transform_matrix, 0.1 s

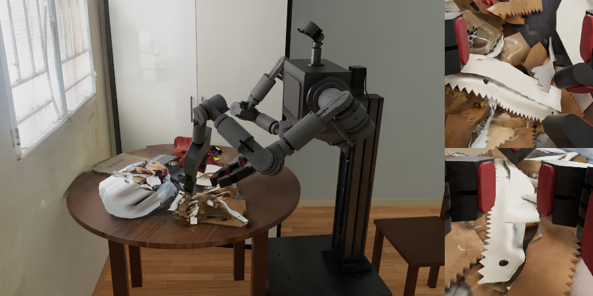R 399 -14 65, 81 55 -21, 50 -83 -24, 45. L 495 15 90, 3 -58 -81, -47 -73 50, 106. Camera 561 1777 880, -10 -93 -34, -99 10 0
right matrix: 0.306 0.501 0.810 0.399 -0.089 -0.832 0.548 -0.014 0.948 -0.240 -0.209 0.065; gripper: 0.045
left matrix: 0.885 -0.465 0.026 0.495 -0.366 -0.728 -0.580 0.015 0.289 0.503 -0.814 0.090; gripper: 0.106

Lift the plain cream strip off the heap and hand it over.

right matrix: 0.307 0.505 0.807 0.399 -0.091 -0.828 0.553 -0.013 0.947 -0.243 -0.208 0.063; gripper: 0.053
left matrix: 0.885 -0.465 0.026 0.495 -0.366 -0.728 -0.580 0.015 0.289 0.504 -0.814 0.090
